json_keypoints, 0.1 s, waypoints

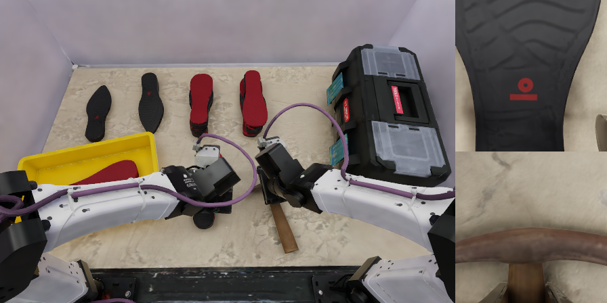R 244 -131 21, 45 11 -88, 25 -97 1, 23. L 217 51 35, 46 -3 -89, -7 -100 -1, 90. Camera 0 -7 694, 49 -1 -87, -1 -100 0
{"right": {"points": [189.5, -144.4, 126.7, 238.6, -110.8, 20.4, 249.2, -152.1, 20.7]}, "left": {"points": [161.2, 53.7, 140.8, 213.3, -4.1, 34.2, 220.6, 105.3, 34.9]}}

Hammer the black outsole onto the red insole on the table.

{"right": {"points": [189.6, -145.2, 130.7, 241.5, -121.7, 24.6, 246.3, -141.2, 24.5]}, "left": {"points": [162.8, 52.7, 181.5, 214.5, -5.8, 75.0, 221.1, 104.4, 74.8]}}
